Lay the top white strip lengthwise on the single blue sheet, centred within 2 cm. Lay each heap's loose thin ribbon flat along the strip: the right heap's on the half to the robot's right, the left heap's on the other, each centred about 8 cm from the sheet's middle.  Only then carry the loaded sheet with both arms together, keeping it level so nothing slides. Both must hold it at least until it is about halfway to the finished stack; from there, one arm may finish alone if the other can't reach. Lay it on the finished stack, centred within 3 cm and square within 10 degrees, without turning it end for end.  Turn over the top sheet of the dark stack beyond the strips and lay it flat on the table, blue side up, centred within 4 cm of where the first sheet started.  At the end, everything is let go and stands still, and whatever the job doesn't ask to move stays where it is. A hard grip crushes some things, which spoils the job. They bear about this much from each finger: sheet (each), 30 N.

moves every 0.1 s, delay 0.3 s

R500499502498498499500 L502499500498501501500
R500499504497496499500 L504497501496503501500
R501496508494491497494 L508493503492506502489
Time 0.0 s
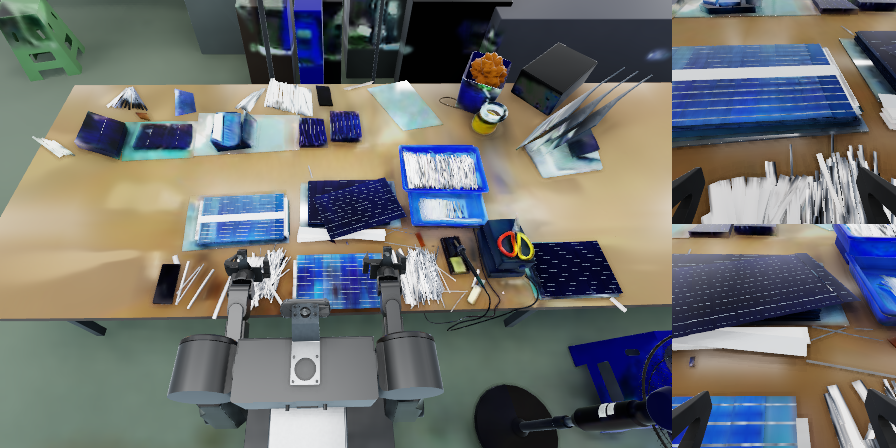C558 R545777397498537593600498503099e560774278 L431777393500537593600499500100e421774273

R502492512492487495494 L511486506491508504489
R504488516492486494490 L512478510492510504486
R504491515491486494494 L514481509490510504492
R503495515490485495491 L512483508489510505487
R504497515489486494494 L514483508489510504492
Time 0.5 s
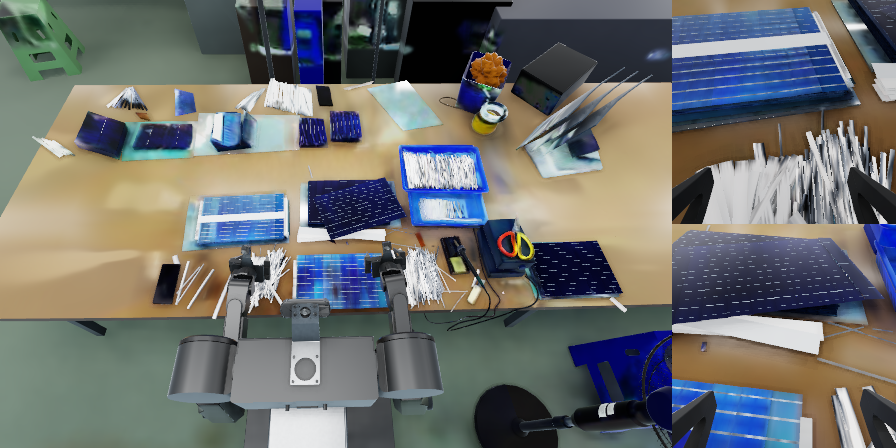C558 R544777399486548587598496518092e567772283 L435779392507554584600501492086e419774277

R506498515489486494491 L512484508489510505488
R504497515490486495495 L513485508489510504492
R507498515489487493492 L512488508488510504487
R506498515489486494494 L511493507487509504491
R505497516489486495491 L509498506487505505488
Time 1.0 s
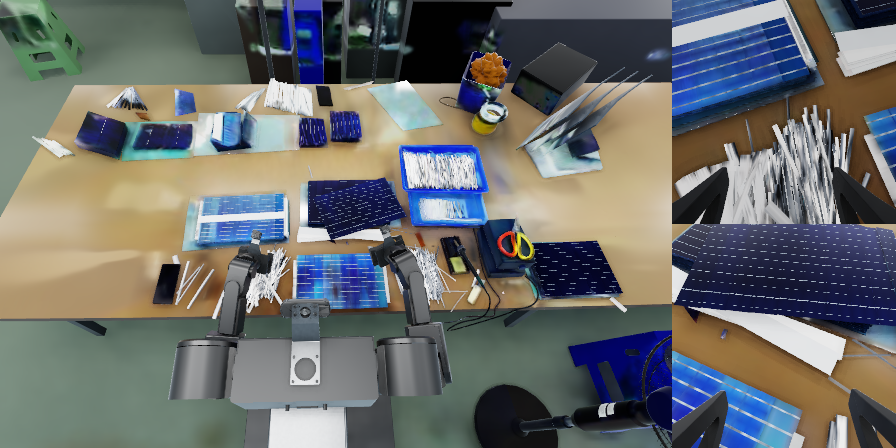C558 R542774403469562572590495543078e580766297 L441775393516573566597502475068e414772291

R508498515488487494494 L508501503486501504493e464473539
R507501515489488493493 L509507499486496503491e437453547
R507503514491488492500 L496511496487495511495
R506509511491488490495 L499513493486493508491
R508513510492488488500e512469531 L507514492486493506494e477447551
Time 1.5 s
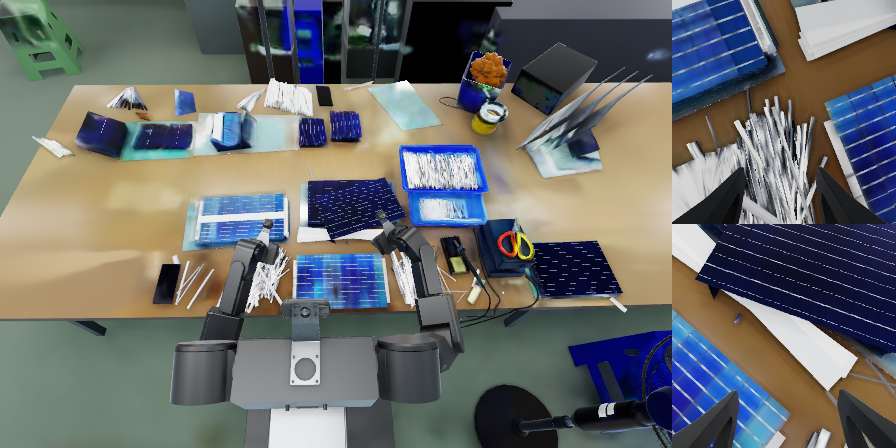C558 R541771409458578546573498569063e589754317 L449773393521589541594493467045e408764310

R506514510493488488500e511467531 L503513494487492508491e488449549
R511514509493488485500 L495511498488491509494
R508513509493488487495 L499512496487491507491
R504513510493488488495 L501514494487490506494e509470532
R502514511493488487495e491473532 L500509499492494506495
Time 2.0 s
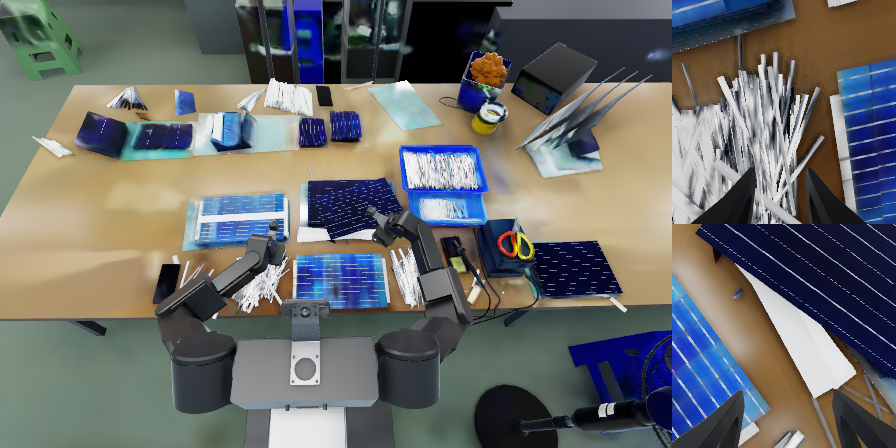C558 R541775413465590527553495585057e592741332 L451779388508598517599495484031e389740333

R496514510493487488500e487472533 L501504503496497504500
R499512509494487488500 L503503502
R500512509494490490500 L501501503e502486510
R498509506495493493500 L501498505e500483511
R497507506496494494495 L496496507503500503500
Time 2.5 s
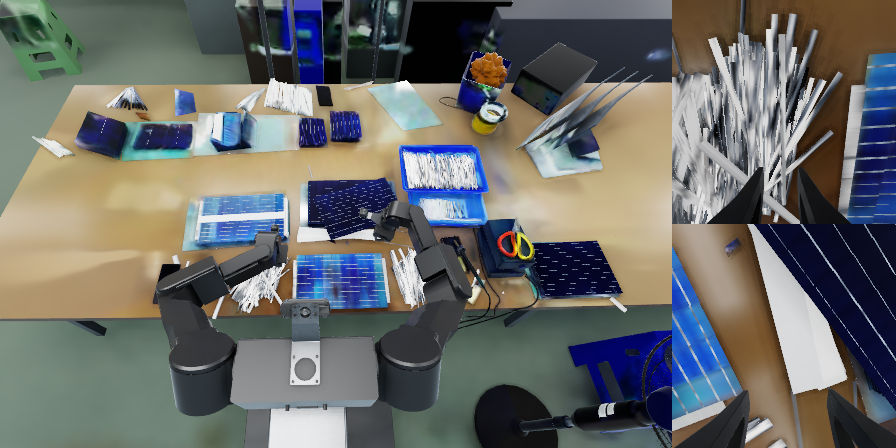C558 R544781417482598511529494595050e589729346 L452784385501600499600499496022e391729344

R498506506497493493495e486483518 L497497504
R497506507496493493500e484481520 L497500501
R499503506498494493500 L498501500e498484508
R498503505498497496500 L498501501e498480509
R498504503497496496500 L494495506503501502500
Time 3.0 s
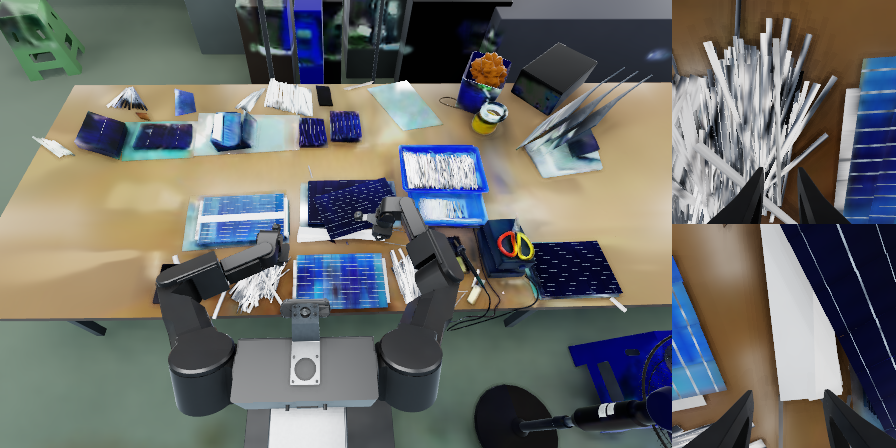C558 R544785419493600503515498599045e582723354 L453784386501600499600499497022e392725347

R498501504498498497500 L499496503
R495498504 Le499493503
R497499502 L502500499e500492504
R497499501
R497499501
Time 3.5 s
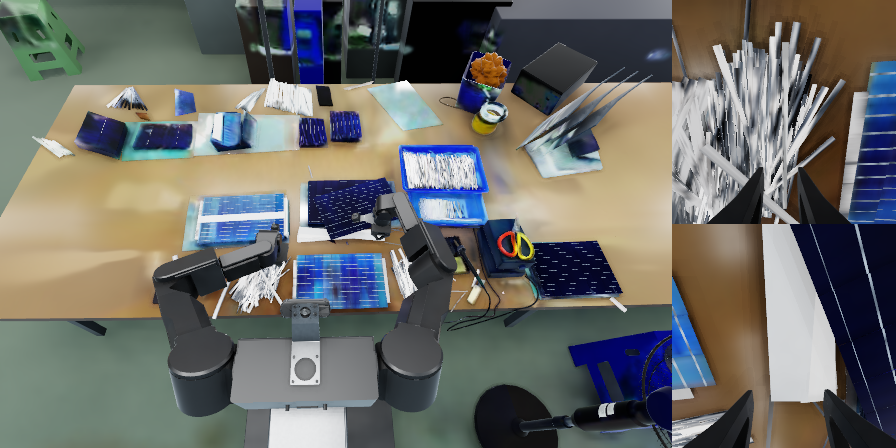C558 R544787420499600500509500600045e577719359 L452784386500600499600500497022e392722349

R497500501
R497499501
R498499501
R499499502
hold
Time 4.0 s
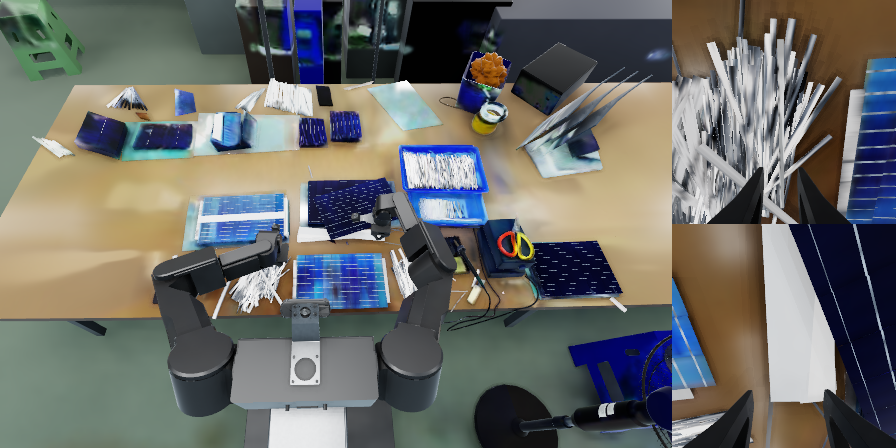C558 R544787420500600500509500600045e577719359 L452784386501600499600499497022e392720349

hold
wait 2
R501504499 L500504500
R500507499 L500508500
R500514498 L500518500499498501500
R499519497 L500526499e507507501
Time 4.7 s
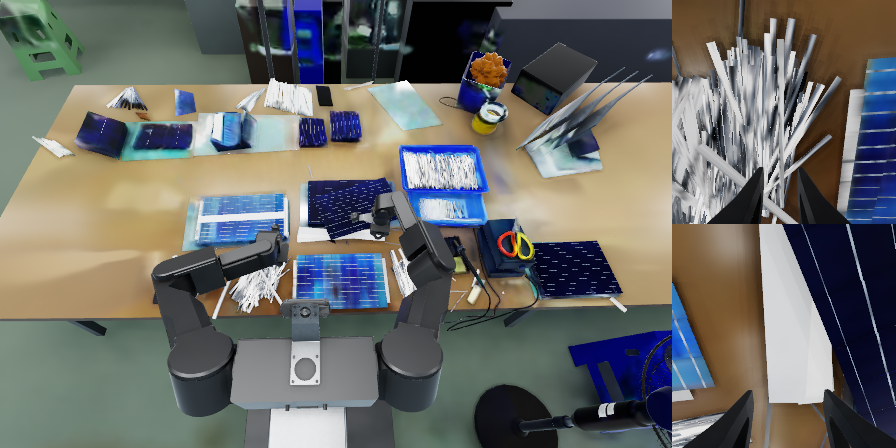C558 R544786421500600500509500600045e576719359 L452784386501600500600499497022e392720349

R499519497 L500529497498498500500e507508500
R500517497 L502525497
R501512497 L504517497
R501508497 L504514496
R500505498 L504510496
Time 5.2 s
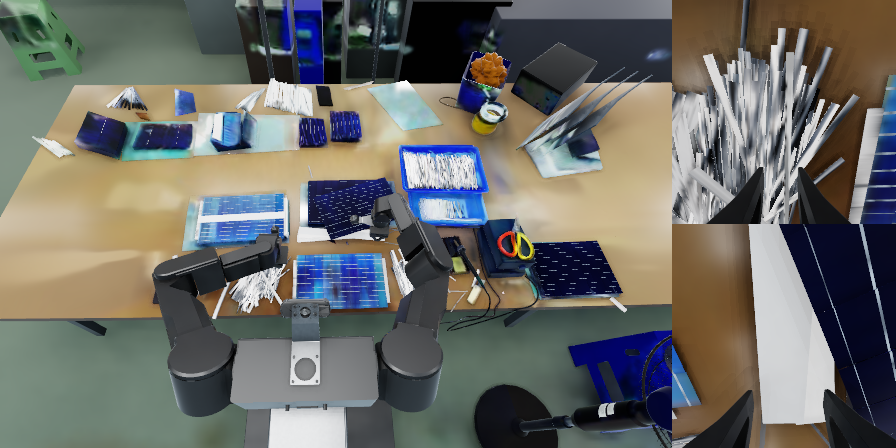C558 R543792422500600501508499600045e574719360 L451790387500600502600500498022e392721349

R501504499 L504508497
R501504502499500500495 L504507497
R501505503499500500495 L504507497
R501505501499501499492 L504507496
R502505499499500499494 L504506496e504500503
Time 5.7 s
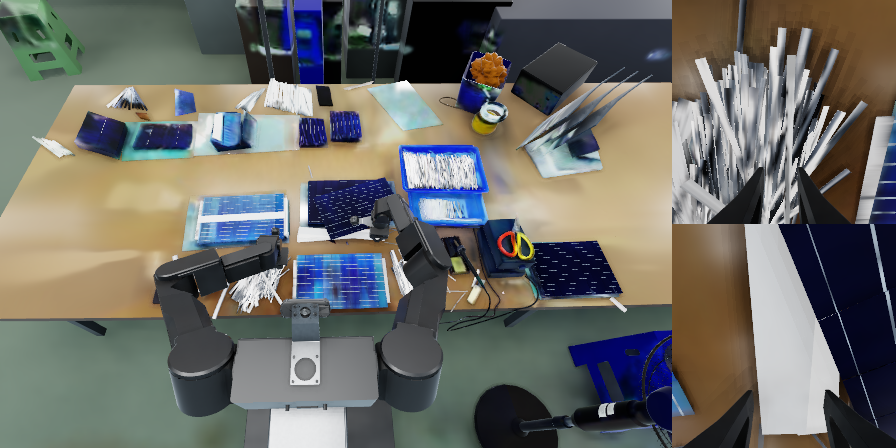C558 R543793422499600501508499600043e573719361 L451792387500600502600500498022e393722349

R501505497499500500492e499495502 L502505497498500500495e503498503
R501505497499501499492e499496502 L500503499499501502495
R504505495499500499492 L499502500500500501492
R506505496499500499492 L499501500500500501492
R503505496499500500495 L498501500500500501493
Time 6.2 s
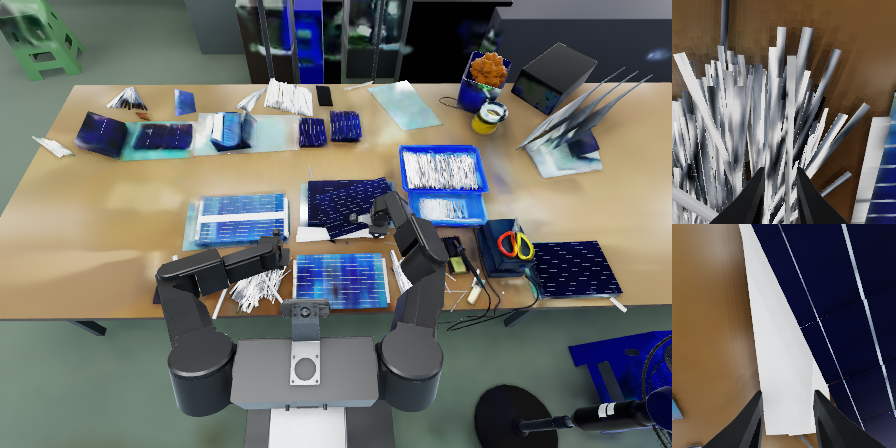C558 R543793424499600502508498600031e571716363 L452793387502600500600498499020e393722349

R502504496499500500495 L499501500500500500495
R503504496499501500506 L498501500500500500495
R503504496 L498501500500499500495
R503504496 L498501500
R503504497 L497501499
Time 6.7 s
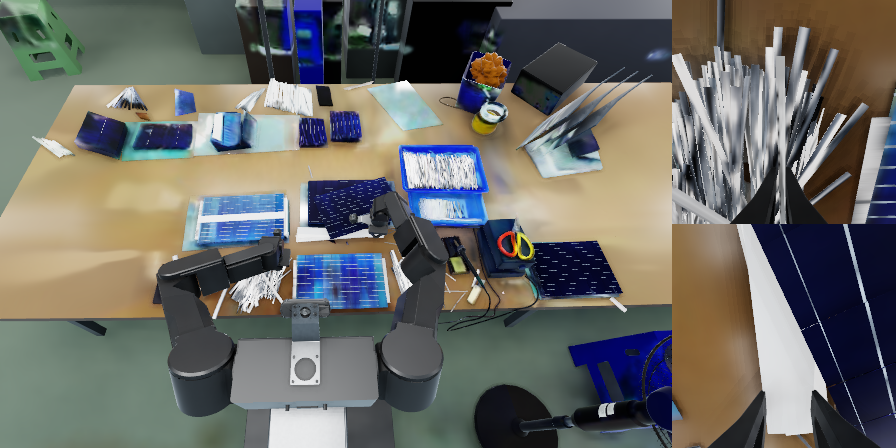C558 R543793424499600502508498600028e571716363 L453793387501600500600499498006e394722350

R503504497 L498501499
R503501497 L498498499499500501506
R503498497 L498494499
R502494498 L498487501
R502490500 L500480501
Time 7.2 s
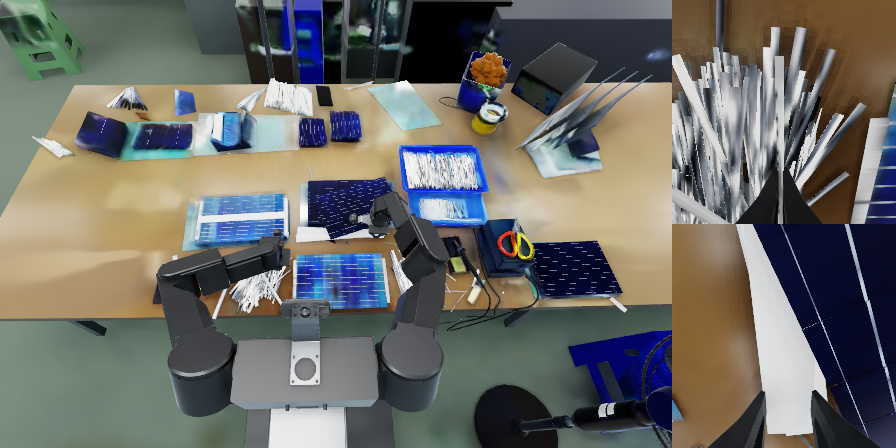C558 R543793424499600502508498600028e571716363 L453793387501600500600499498002e394722350

R500490502 L502480502
R499490504 L502480504503501498500
R498490506 L500485504502500498500
R498490507 L499488503
R498490507 L499489505e496490502
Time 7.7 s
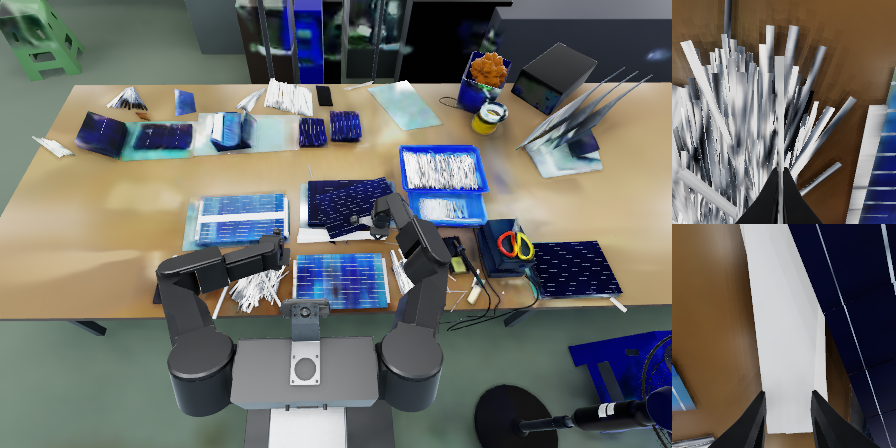C558 R544793422501600499509501600028e573716362 L452791386499600498600501499002e394720351

R498490507 L499489505
R498490507 L498489506503501500500
R497490507 L499490504
R498493505 L500493503
R498494504 L500495503
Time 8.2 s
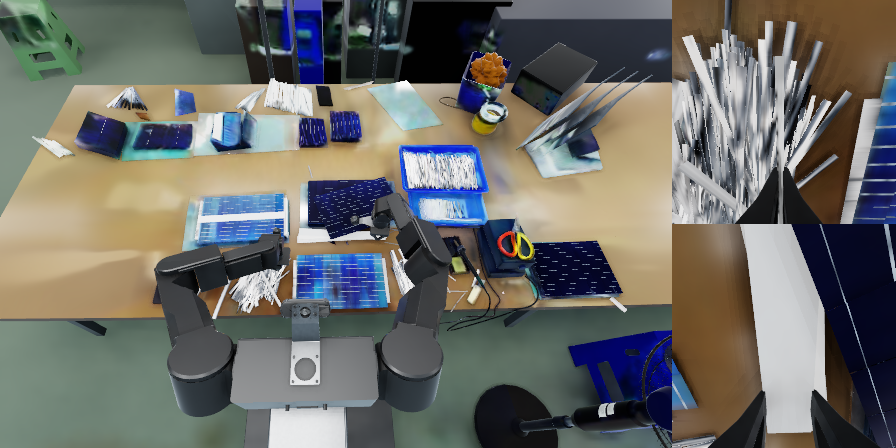C558 R544793421501600499509501600028e573717362 L453790385500600497600500499002e394718352

R499495504 L500497501
R499496503
hold
hold
hold
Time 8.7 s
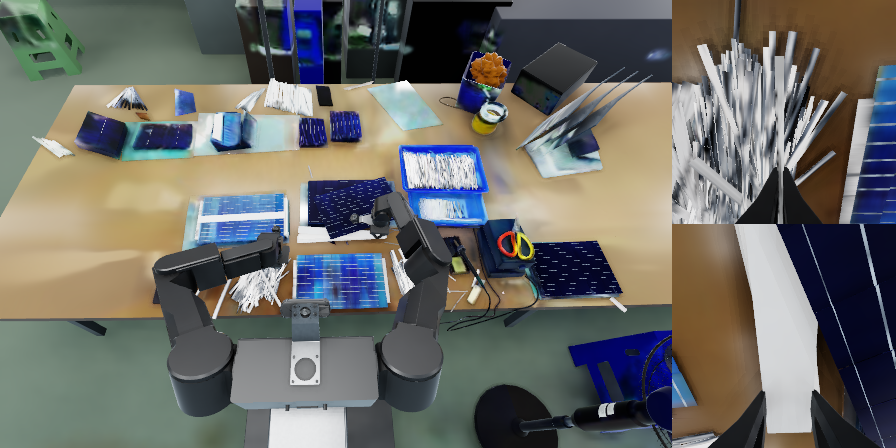C558 R544791422500600500509500600028e573716362 L452787386500600499600500498002e393717352

R500500495 L500499499500502500500
R500500490 L500499499500505500500
R499501479 L499498498500511500500
R499507466 L498498497500515500500
R498507460 L496497497500517501500
R496503462 L496497497501518501500
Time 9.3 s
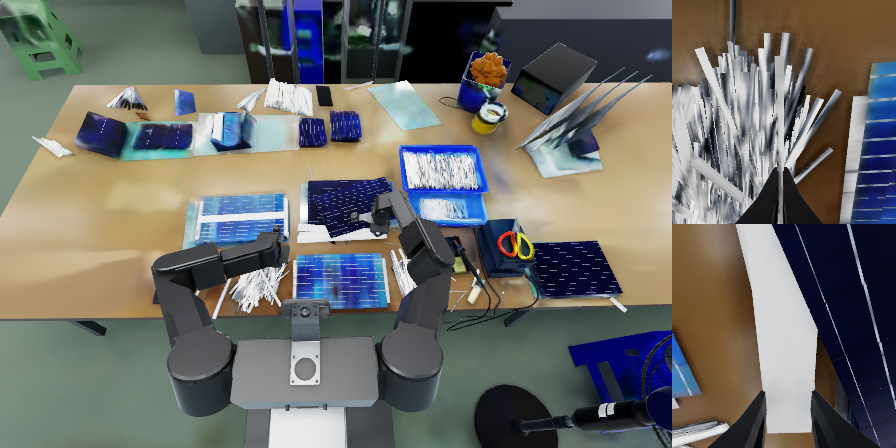C558 R544788422500600501509499600028e576717360 L453787386501600499600499493002e392716352

R493498462500496501500 L497497497501518501500
R493496460500495501500e526496481 L497497496500517501500e496484503
R495498470500495500500e521489489 L497498498500511501500e499486504
R499499467500493497500 L497498499500510501500
R493495468500494500500 L499500497500513500500
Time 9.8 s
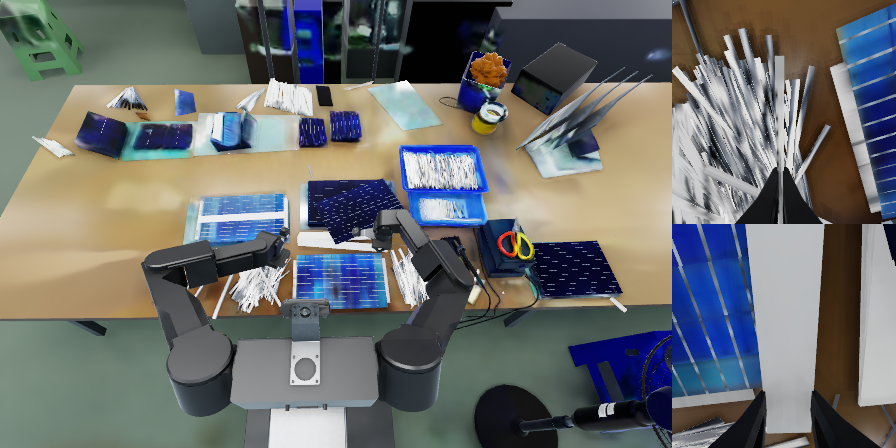C558 R544788405499600500510500600028e590724348 L452785384501600500593499462002e389710352

R492496464500493501500e518490487 L497501496500512501500
R496507463498495500500e516491489 L496499498500511501500
R499509466498494499500 L498498499500511501500
R496506475500496501500 L498498500501509501500
R497508477499497500500 L498500500501507501500
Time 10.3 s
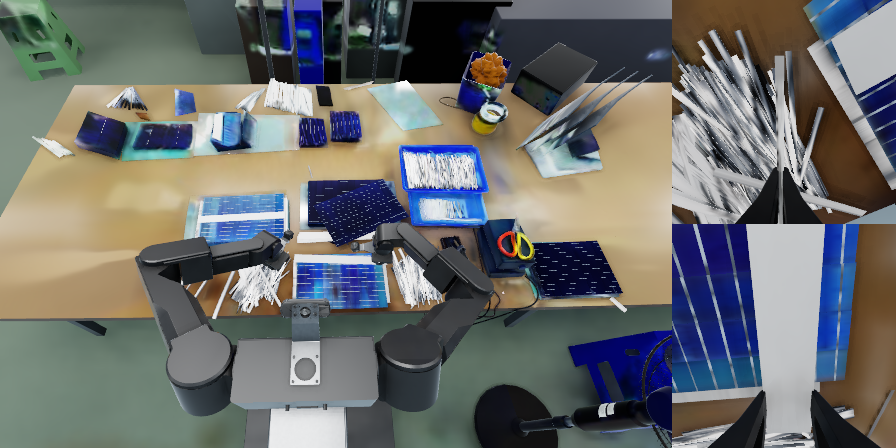C558 R543786390500600501502499600028e599721342 L452784383501600499583499444002e388705352

R499509482e504494499 L497501499500504501500
R499509488e502491503 L498501499500505501500e501491503
R502509492500498498500 L498500499500506501500e501490503
R501508494 L497499500500506501500
R500509492 L499500499500506500500
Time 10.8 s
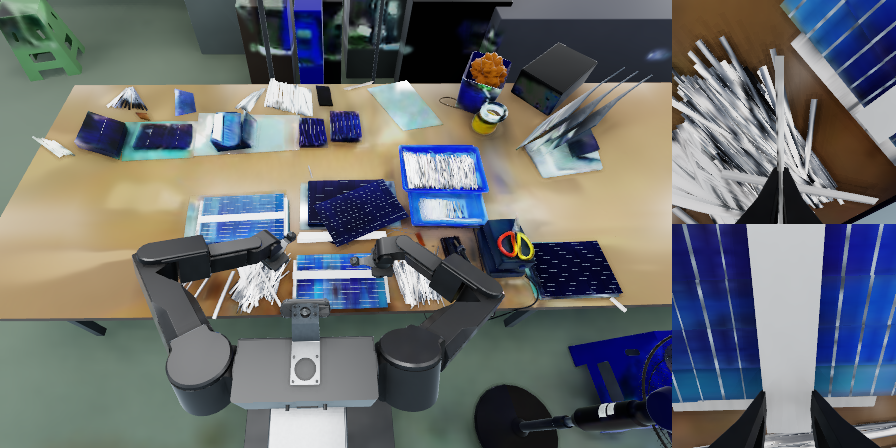C558 R542789380499600499498500600028e603719339 L452783383501600500574499433002e387703353

R501509491 L497502498500505501500
R501510490e500497501 L497501501
R501511491e500497502 L498500501500502501500
R503510495 L499501500500502501500
R501504501 L498501501
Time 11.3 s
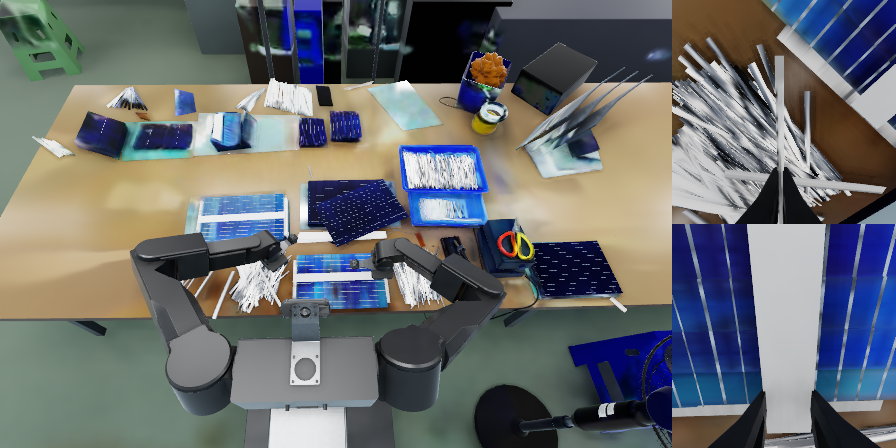C558 R542791379499600501497499600028e603718339 L451782382500600499568499427002e387700353

R501503501 L498502500
R501502500 L499501501
R501502500
R501502500
R501502500
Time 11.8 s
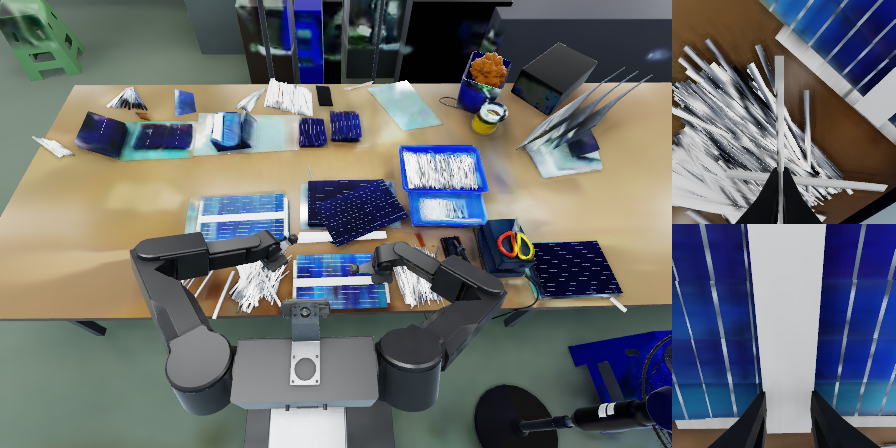C558 R542793377499600500496500600028e603718339 L451782382500600499567500425002e387700353

R500502500
R500502500
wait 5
R500500500500499500517 L501501500500502500500
R500500500500499500517 L502501499
R500499500500500500511 L504502498500504500500
R499497500 L507503497500507499500
R500489500500499500500 L509504496500507500500
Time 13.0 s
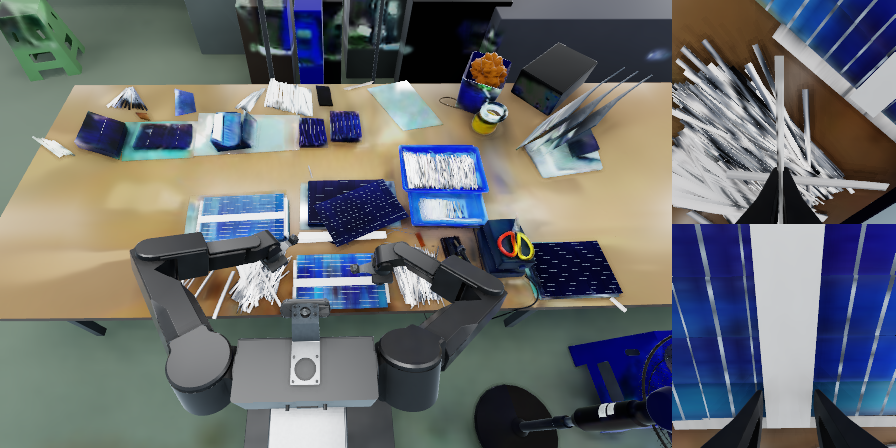C558 R543794377500600500496500600037e603717340 L451782382500600499565500424002e388700354

R500481500500498501500 L510503497500507500500
R504478500501492501500 L511503496500508500500
R511481497501488500500e509479500 L509503498500508500500
R517488497501485500500e509480499 L509504497500508500500
R520492496501481499500 L509504499500507500500
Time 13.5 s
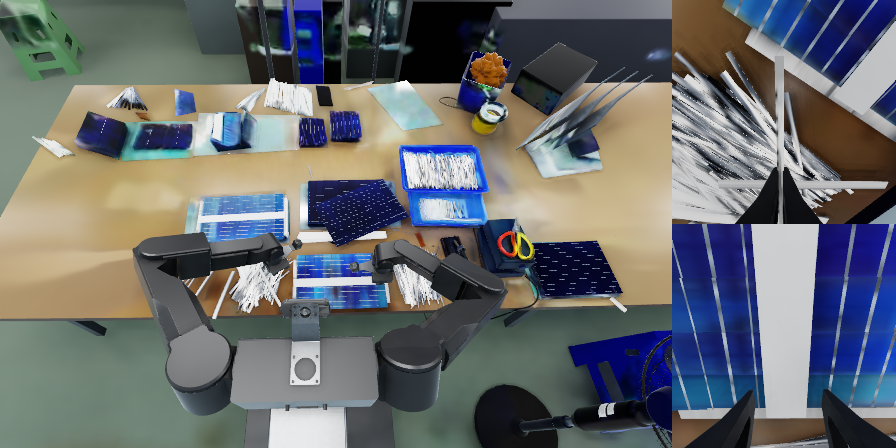C558 R542790377500600499494501600043e604716340 L454784380500600499557500418002e389700355

R519495494500482500495 L516504497500509500500
R520495496500482499495 L521503497500511500500
R518494498500484499495 L531502496500514499500
R516492501501486501500 L536502497500514500500
R512493500501490501500 L531502498500511500500
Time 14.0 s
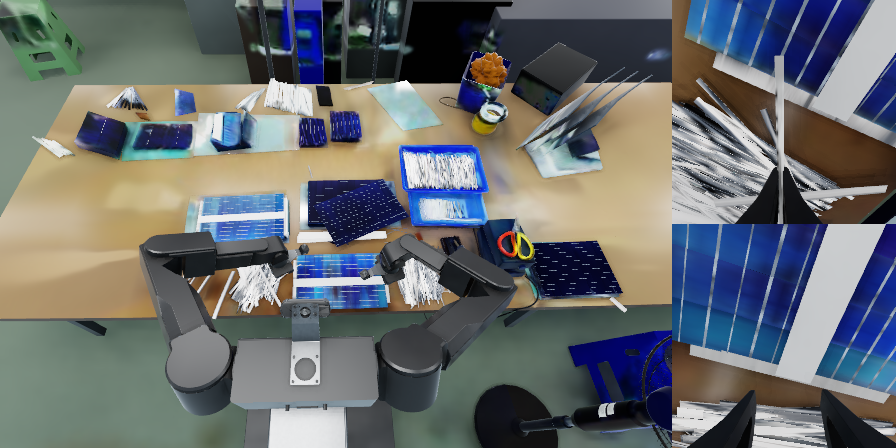C558 R549787375500600499462501593040e607709340 L459785378499600499544500410002e393700357

R512494497501490501500 L532502498500512500500
R511497494500486500500 L532503498500513500500
R508497491499489502500e506485498 L534502499501512500500
R510497492500486501500e507475501 L533504497501512500500
R519493493500480498500 L531507498500512500500
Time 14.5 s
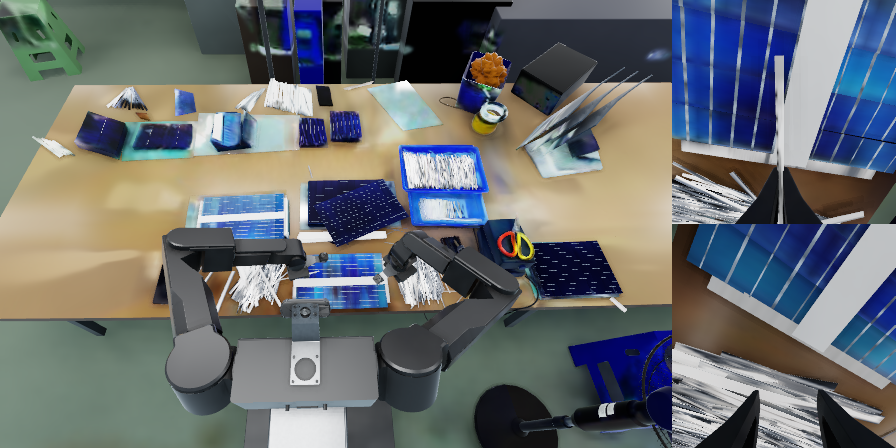C558 R557785376501600501440500580036e609707338 L474786377500600499522499402002e405701363

R515491492499480500495 L523512499500507500500
R515494488499480500495 L514515501500503500500
R517495488499480499494 L503516499
R519496488499481499500 L501517498
R517496489499481500500 L503513493
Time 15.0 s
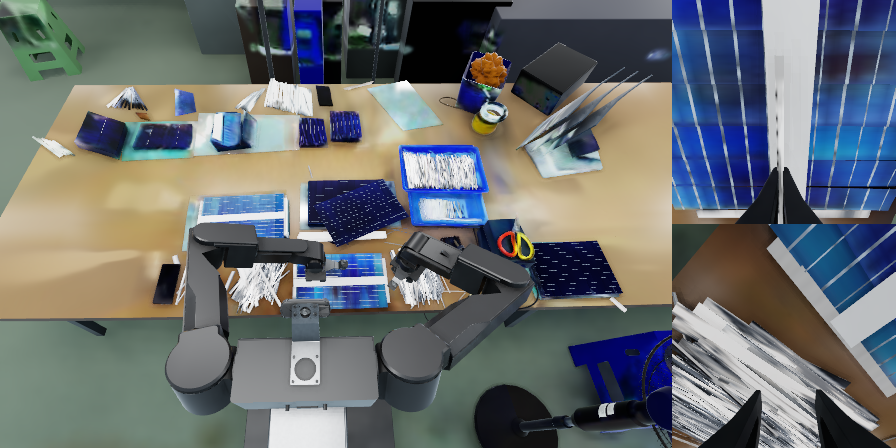C558 R562784376499600500422499562034e611699338 L488788376500600501504501400002e419702367

R518496488499481499500 L503509492
R519496489499483499495 L502506494
R515497490499485500495 L502506494
R511498492499490500500 L503506494
R508501493499493500500 L502505495
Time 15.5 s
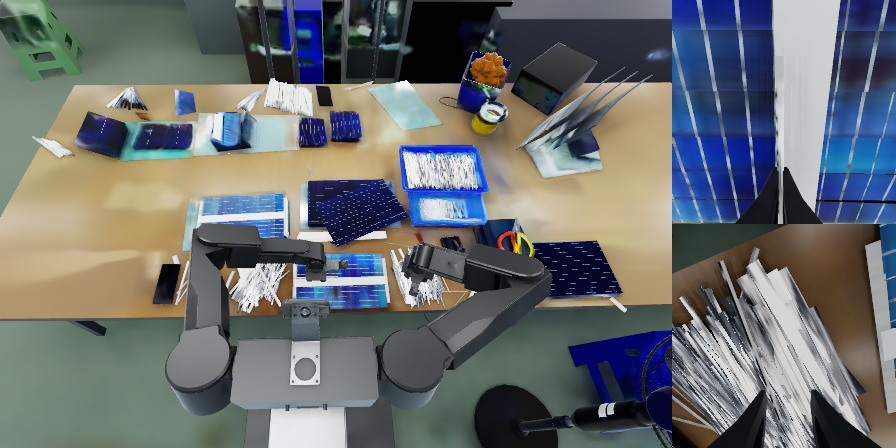C558 R571782373500600500404500527027e613686336 L488791378500600501504501400002e421704367

R506503495500493501500 L502502497
R507504495500495500500e507507489
R508502496500498499500e507508488
R503506495
R503508495499500501500
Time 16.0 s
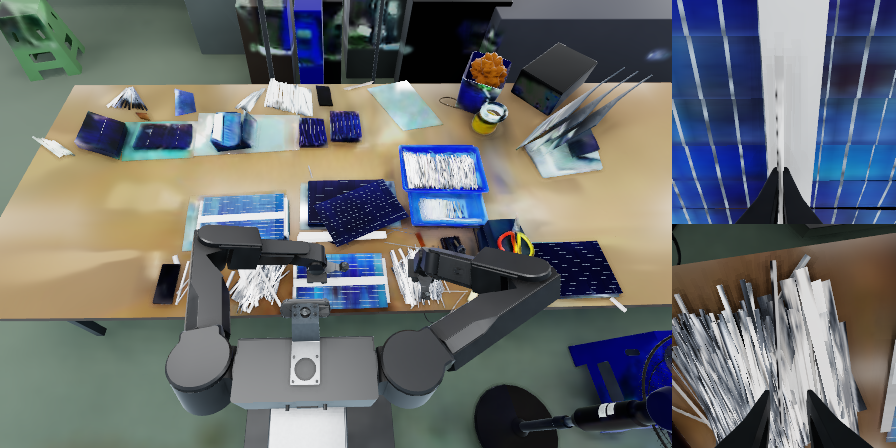C558 R575783372500600500400500507023e615683334 L488792376500600500504500400002e421705367

R503507497
R504505497
R503503497
R502502498
R502502498
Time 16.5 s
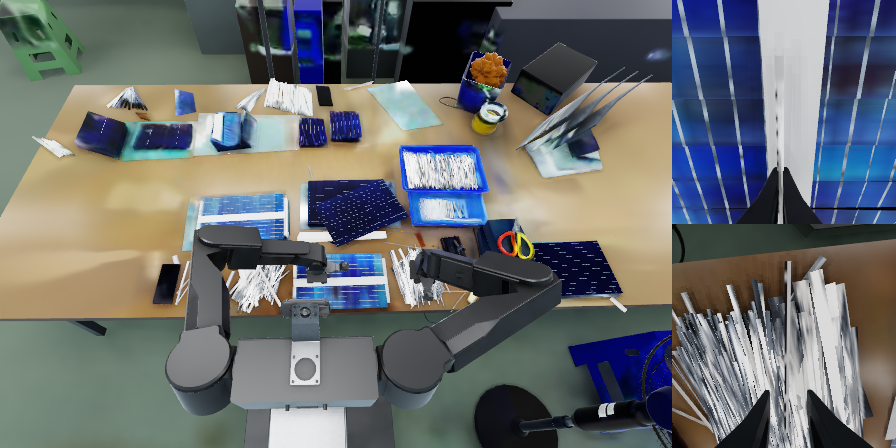C558 R576784371499600500400499506023e616685332 L488792376500600500504500400002e421705367

R502502498
R502501498
R502501498
R502500499
hold
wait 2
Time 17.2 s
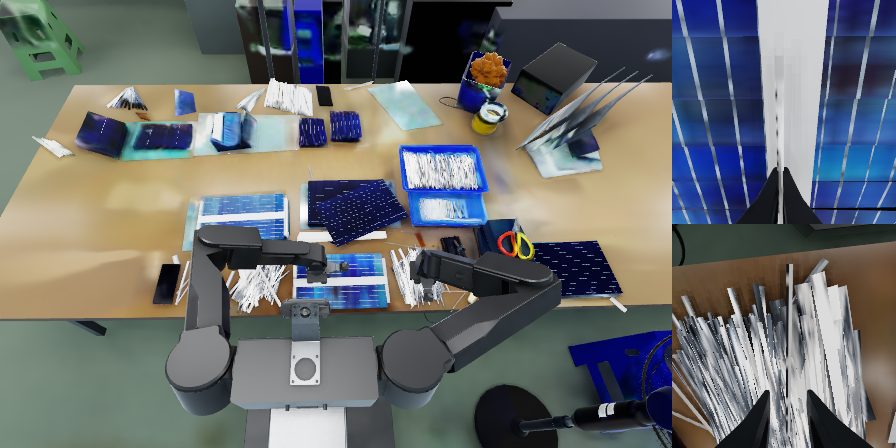C558 R577785371499600500400499506023e616686332 L488793376500600500504500400002e421705367

hold
R500505500 L500500499
R499510500 L500500498
R498518500 L500500496
R496521502 L500500495
R493515503 L500499496
R492510503 L500499496
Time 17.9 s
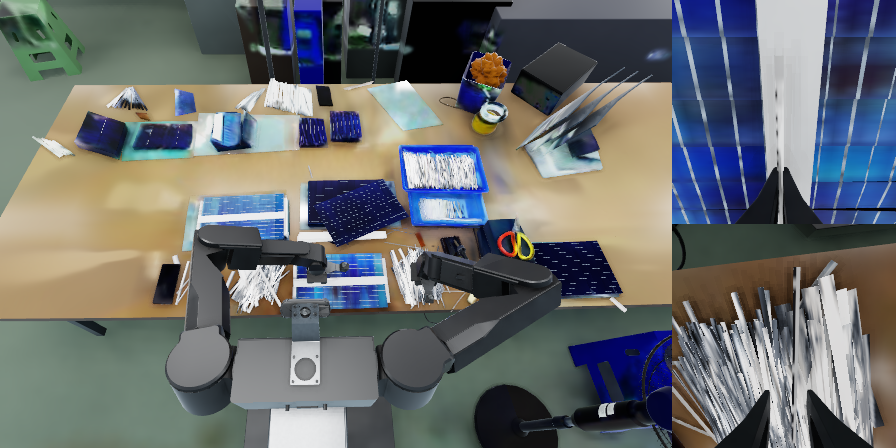C558 R578788370500600500400500507023e616687332 L488793376500600500504500400002e421705367

R493509503e496511504 L500499496
R493508502e497510504 L500499495500501500514
R493506502 L500499496500501500510
R493505500 L500498496500501500505
R493504500 L499498499
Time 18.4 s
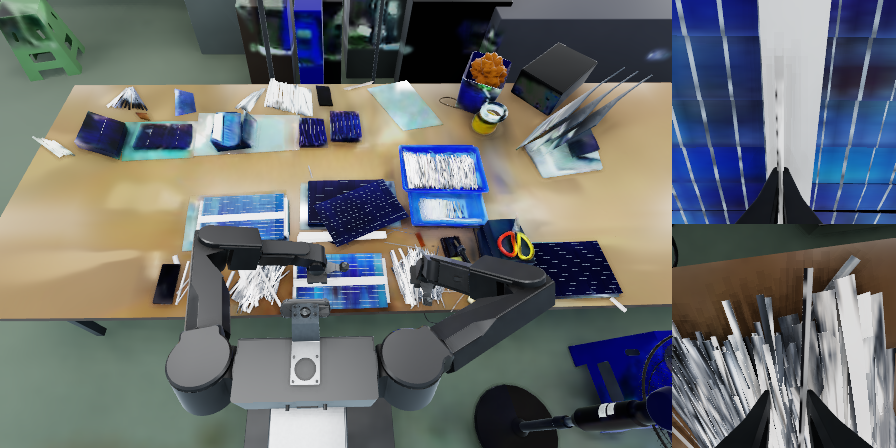C558 R578793371500600501400500508023e615690333 L489793376500600500505500400004e421705367

R493504500 L499494499
R493505500 L498491501
R494504499 L499489502
R495504499 L498489503
R495504499 L498487505
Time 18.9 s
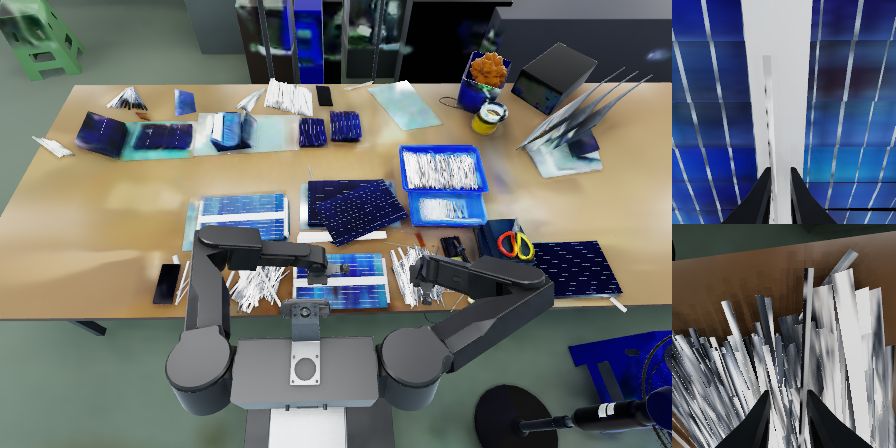C558 R578793371500600501400500508023e615691333 L489792374500600500503500400012e421705367

R495504498 L498485507
R496504498 L498485509
R496504498499499500495 L498489508
R496504498499499500495 L497492508
R496504497499499500492 L498493507
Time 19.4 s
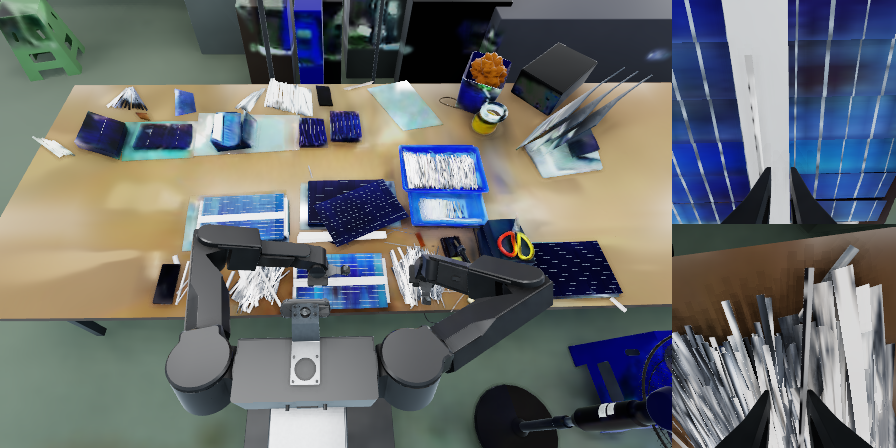C558 R577793372500600501400500507023e615691334 L489790372499600498502498400012e421704367

R497503497499499500492 L498493507
R498503497498499500493 L498493507
R498503497498499500494 L498493507
R498503497499499500495 L498494506
R497503497499499500495 L499496504
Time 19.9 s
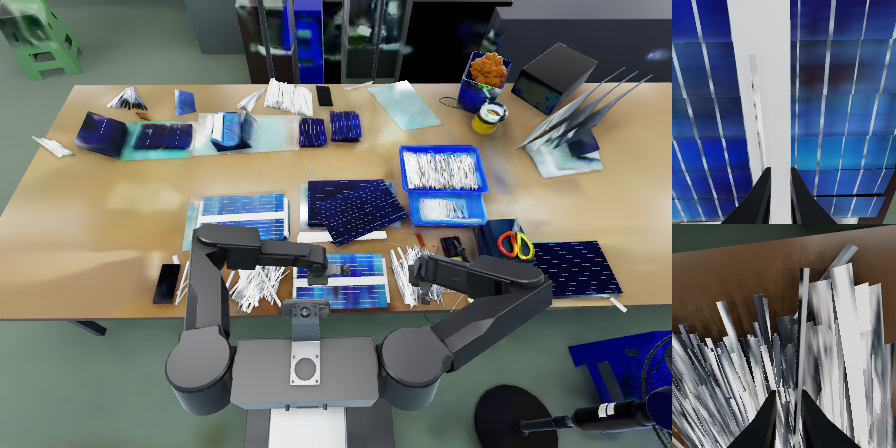C558 R577794372500600501400500507014e615692334 L489789373499600499502499400012e420704367

R497503496499499500495
R497503496498499500495
R497503496
R497503497
R497503497
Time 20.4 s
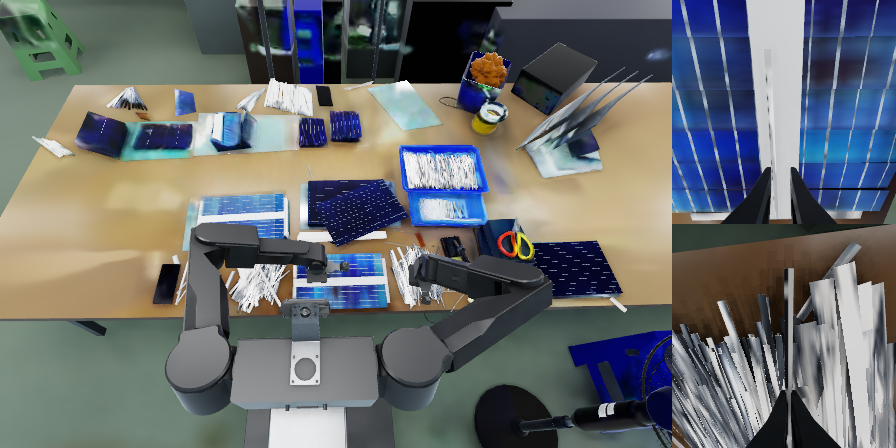C558 R577794372500600501400500507002e615692334 L489788374500600500503500400012e420702367

R497503497499499500506
R497503497
R497503496
R497503496
R497503496
R497503496
R497503496
R497503497
R497503496
R497503496
R497503496
R497503496
R497503496
R497499496 L499498502501501500500
R497495496 L498496504
R494489497499502500500 L495495508506505498500
R491483499500504500500 L492496511509508497500
R482485501500509502500 L487498509510510497505
R476486507502514502500 L486502510513511497505
R470491509502514502500 L484504506512512498505
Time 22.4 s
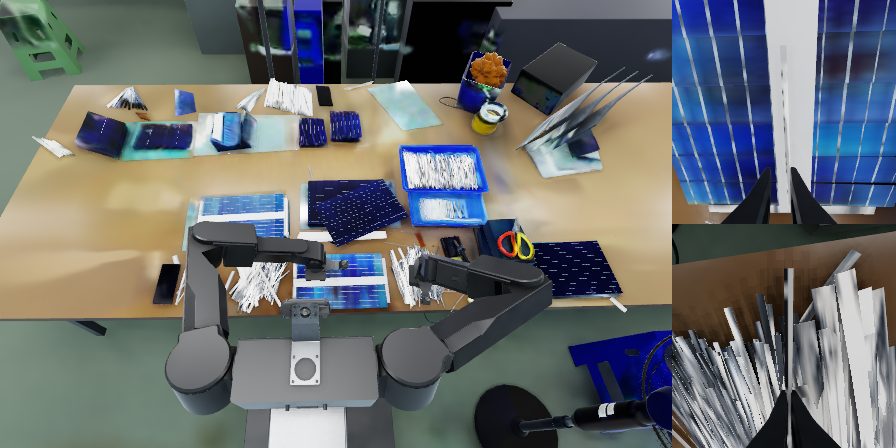C558 R578793371501600500400501509002e615692334 L488786377501600504500504400012e419701367

R466495504501514503500 L484505504512512498500
R468496503501515502500 L484503506513512497505
R470495505501516502500 L484504505512512497500
R468495506501516503500 L483504505511512498505
R471496507501517502500 L485504506512512497500e477508489
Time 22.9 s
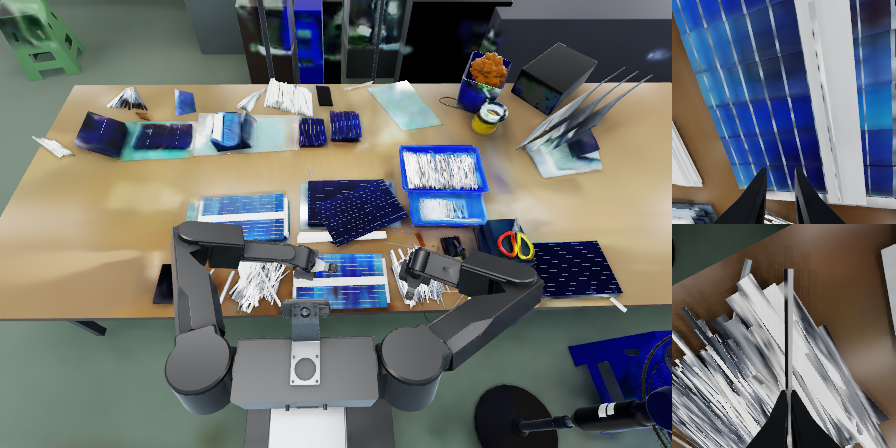C558 R569790372502600499408502539002e612697336 L482785384512595529480531407019e410698365

R474496509502518502500 L484504507512511497500e475511488
R474496509502518503500 L484507504510510496500
R472497509501519504500e487533498 L488511499509510497506
R478497511501520501500 L489510498508509498506
R486499514502520498500 L490513494503506500500
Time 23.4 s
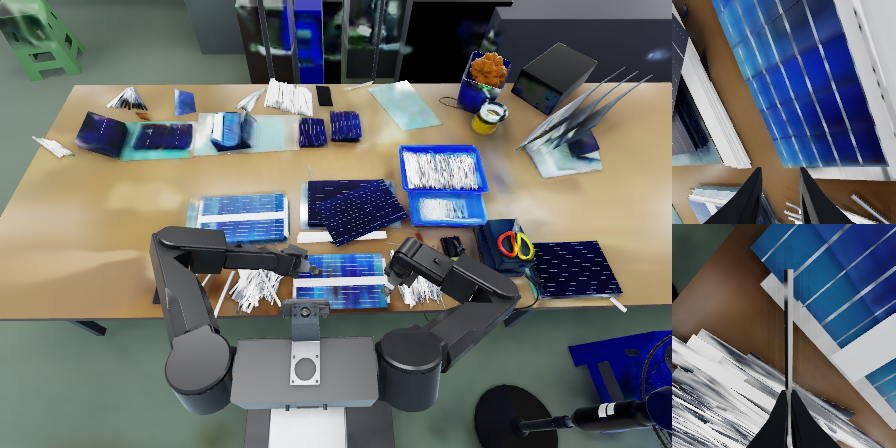C558 R557789372502600499424502566002e608713336 L475783392526583549464556425024e399698361

R486500509500519498500 L493513492500503500500e490514492
R482497507500517499500e494485517 L498511493e493515493
R480495508502516499500e493490514 L499510493
R479494506501516499500 L500506496
R475494504501516501500 L500505497
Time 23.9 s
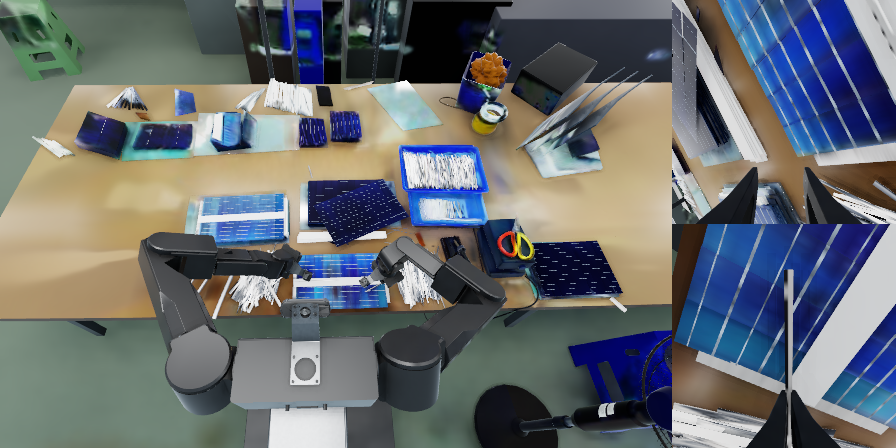C558 R545789373499600498454501589002e604719338 L471783394535576555458565437029e394699358

R472493504501514501500 L500505497
R473494502501513502500e491498511 L500505496
R479496500501507502500e493493511 L500504497
R486498499501502500500 L500503499
R486497505502504501500
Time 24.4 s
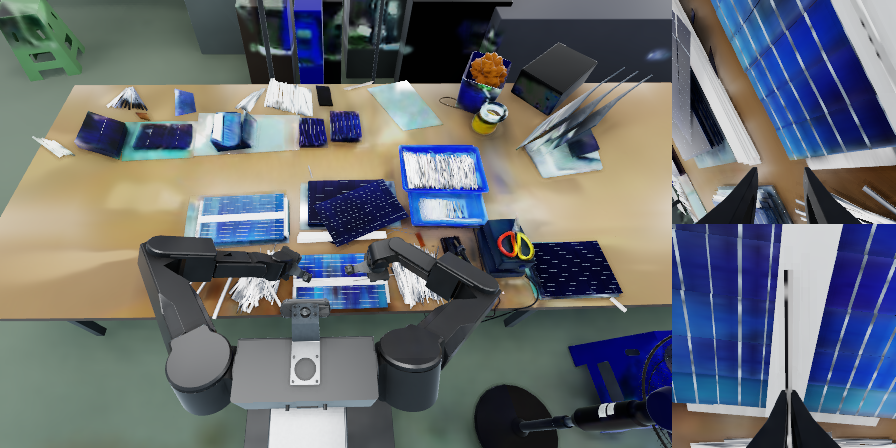C558 R537789377501600499487501599002e601719342 L471785393535576555458565436029e393701357

R486497503502502502500
R491499501e496491509 Le498504498
R494502500e497489509 Le498504498
R498502501
R497499506 L498500501
